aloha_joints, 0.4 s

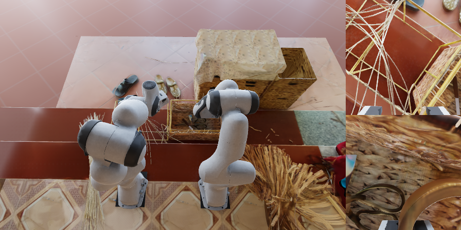R joints 0 36 0 -132 -1 167 29, 494 -252 113, -3 0 -100, 28 -96 -1, 13. L joints 30 -11 -49 -152 -15 144 3, 399 122 328, 0 0 -100, 57 -82 0, 39. Camera -181 -9 1385, 47 1 -88, 1 -100 -1
[0.523, -0.193, -0.860, -2.648, -0.254, 2.508, 0.050, 0.50, -0.003, 0.628, 0.002, -2.308, -0.015, 2.911, 0.505, 0.17]

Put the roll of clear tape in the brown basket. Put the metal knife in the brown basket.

[0.524, -0.202, -0.862, -2.650, -0.261, 2.503, 0.058, 0.51, 0.008, 0.752, 0.001, -2.248, -0.020, 3.002, 0.511, 0.00]
